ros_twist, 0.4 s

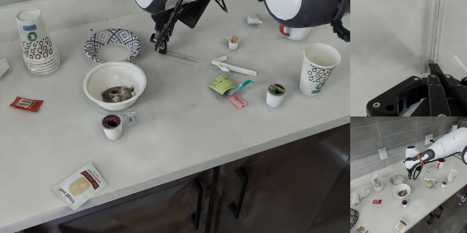R 736 190 17, 4 4 -100, -77 64 0, 2. Camera -111 439 752, 62 -21 -76, -31 -95 1

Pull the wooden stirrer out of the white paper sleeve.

twist: {linear: {x: 0.000, y: 0.000, z: 0.002}, angular: {x: 0.00, y: 0.00, z: 0.00}}
gripper: {position: 0.000}
